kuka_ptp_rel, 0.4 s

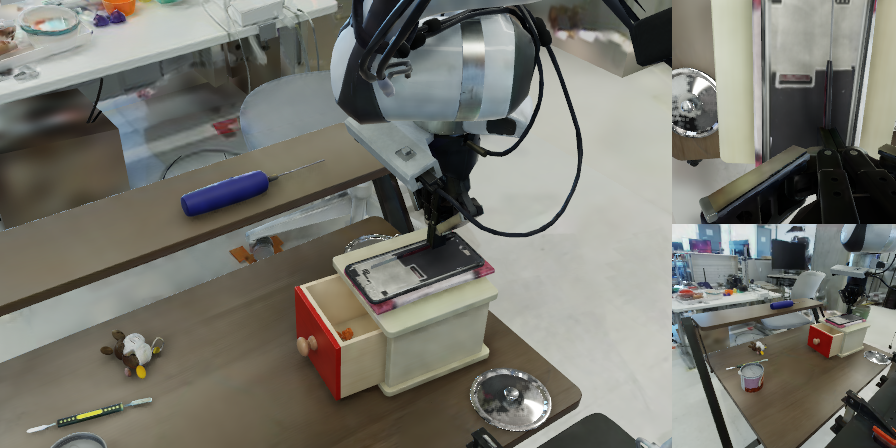R joints -5 36 -17 -108 15 142 62, 592 -227 150, 0 0 -100, 100 -2 0, 2. Camera 23 259 732, 68 -41 -60, -51 -86 0

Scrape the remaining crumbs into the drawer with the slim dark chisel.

PTP_REL {A1 -0.33, A2 0.63, A3 0.42, A4 -0.12, A5 0.63, A6 0.93, A7 -0.47}
GRIP(0.0)
